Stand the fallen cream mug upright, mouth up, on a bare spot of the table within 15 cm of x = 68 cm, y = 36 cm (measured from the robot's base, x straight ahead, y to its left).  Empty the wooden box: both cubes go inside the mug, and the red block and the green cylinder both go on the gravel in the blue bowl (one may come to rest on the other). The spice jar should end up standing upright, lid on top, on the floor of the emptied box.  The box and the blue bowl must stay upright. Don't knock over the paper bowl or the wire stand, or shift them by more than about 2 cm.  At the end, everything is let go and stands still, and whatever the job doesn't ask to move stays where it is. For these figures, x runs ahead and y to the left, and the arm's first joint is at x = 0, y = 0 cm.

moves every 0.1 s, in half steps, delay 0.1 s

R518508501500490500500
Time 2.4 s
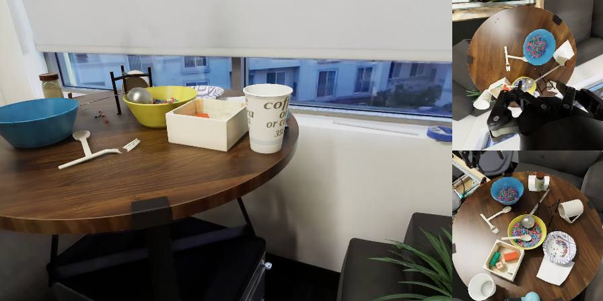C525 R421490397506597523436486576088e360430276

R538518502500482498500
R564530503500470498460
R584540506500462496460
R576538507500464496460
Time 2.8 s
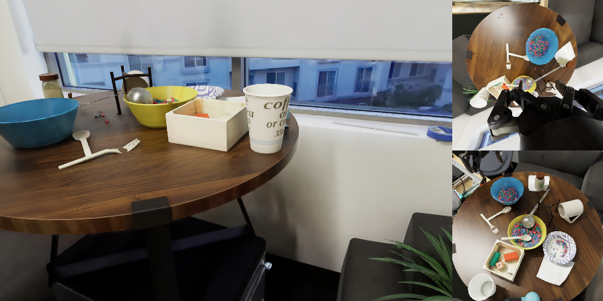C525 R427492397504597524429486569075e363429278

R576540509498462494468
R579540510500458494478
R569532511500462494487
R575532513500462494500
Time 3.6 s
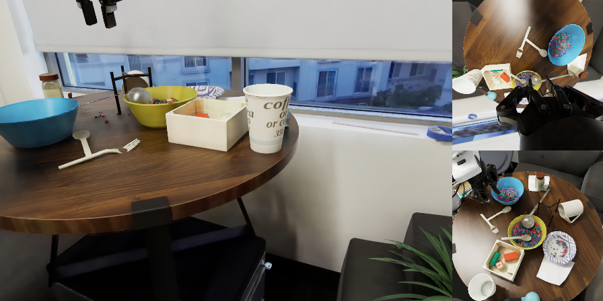C525 R448503397498597524409488540042e376423288

R577528515500464492500
R581530514500462492500
R585532516498458492500
R577526515500462494500
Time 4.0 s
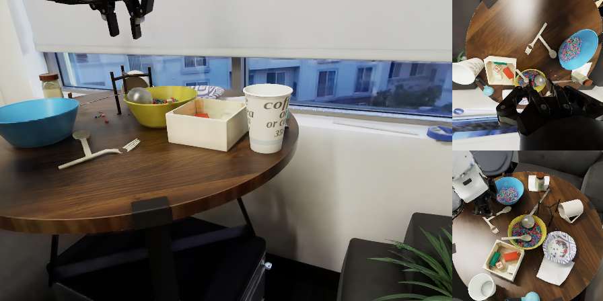C525 R460509397495597523403490520042e385421295

R583532514500462494500
R587536516500460492500
R579532516500464494500
R579540518500466494500
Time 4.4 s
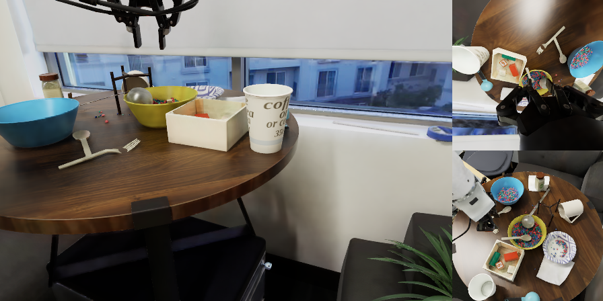C525 R469514397493598521400492505042e391420302

R579548520502466494500
R579556520502466496500
R573566521502470498500
R563568521504476498500
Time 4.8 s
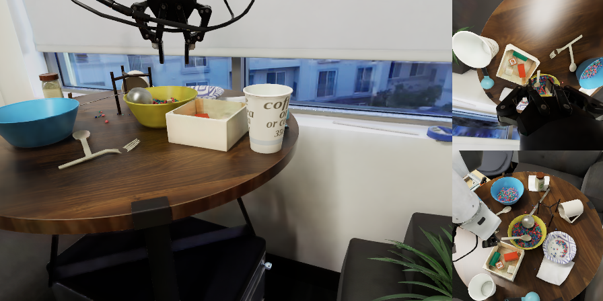C525 R479522397492598518401494489042e398421310

R553564522504482498500
R543554520504486498500
R533534519504490498500
R527526517506494498500
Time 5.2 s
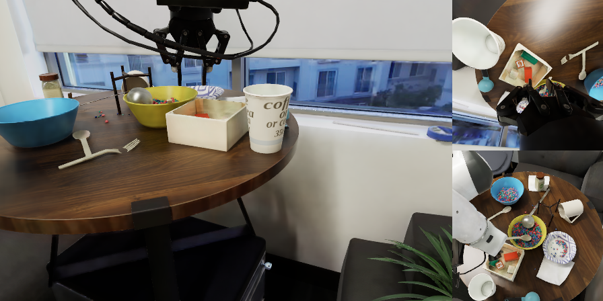C525 R485533398491598516402494482042e404422318

R523520515506496498500
R521518513506496498500
R519518511506498498500
R517516511506498500500
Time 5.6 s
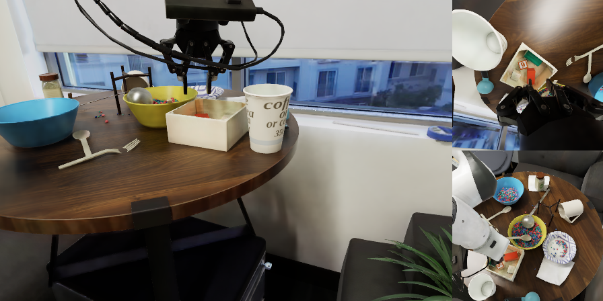C525 R487536399491598516402494481042e406423321

R516516509506498500500
R516514509506498498500
R518512509506498498500
R514506509506498498500
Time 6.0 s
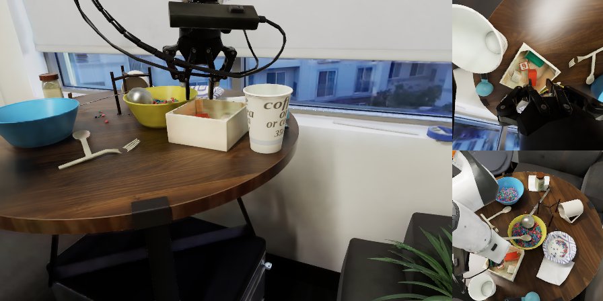C525 R488539399491598517402494480042e407424322

R512502507506498498500
R512498507506498498500
R512496507506498500500
R510496508506498500500
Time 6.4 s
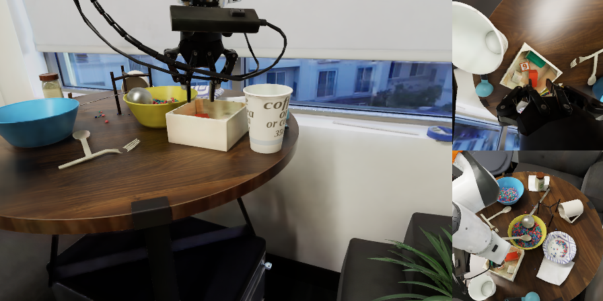C525 R488539399491598517402494480042e408424323

R510496508
R510498506
R508500504
R504500502
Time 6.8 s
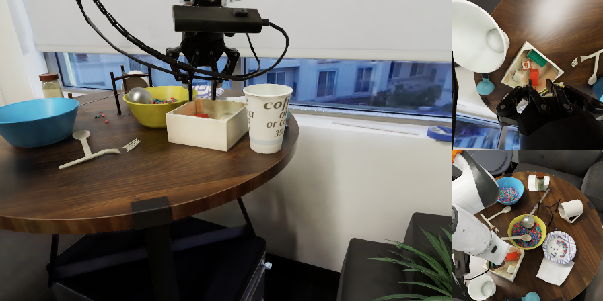C525 R489539400491598519402495479042e408424323

hold
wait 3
R498514504498502498500
R498528508496504498500
R496542510494504498500
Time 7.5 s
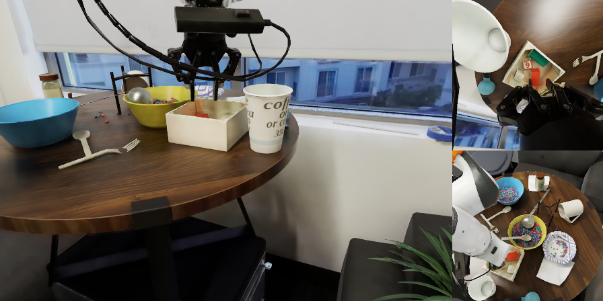C525 R490539400491598519402496479042e409425324

R495550514492504498500
R493550514494506498500
R491546512494506498500
R490534510496506500500
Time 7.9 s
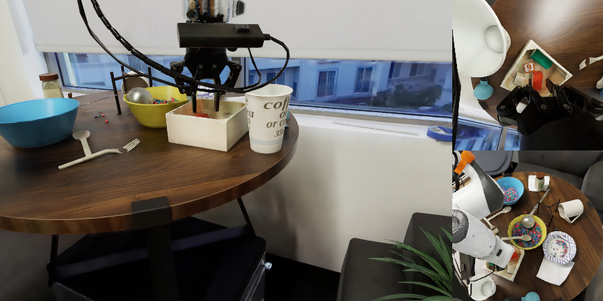C525 R490547401492598516402496479042e411426328

R490526510498506500500
R490520510
R488518511
R488518509
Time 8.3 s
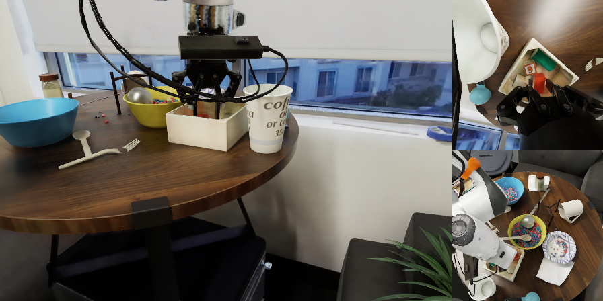C525 R490551402492598516402496480042e412427330

R488518509
R488520507
R486516507
R488512505
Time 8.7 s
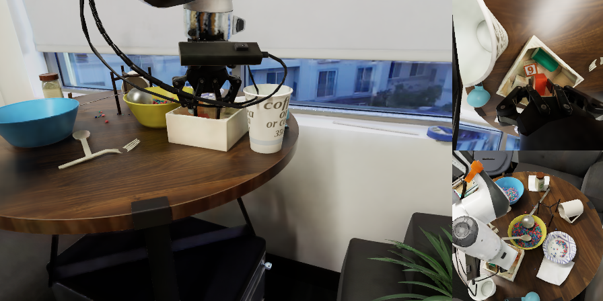C525 R490553403492598516402496480042e413428331

R488506505
R488502505
R488502505
R488500505
